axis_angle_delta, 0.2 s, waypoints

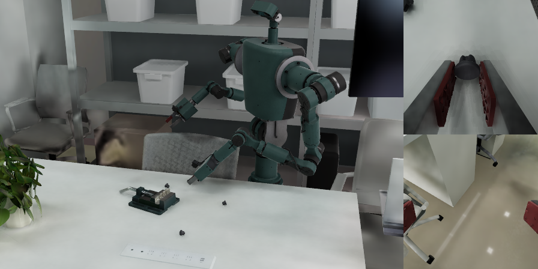R 322 -429 111, 78 -3 -63, -4 -100 -1, 86. L 372 47 15, 55 -42 -72, -61 -79 0, 17. Camera 947 1738 870, -32 -88 -34, -94 34 0

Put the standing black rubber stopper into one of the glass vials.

right position: 0.0 0.0 -0.1; rotation: 0.44 -0.85 -0.30 0.2
left position: 2.0 2.5 11.0; rotation: -0.58 -0.70 0.41 0.9; gripper: 0.0
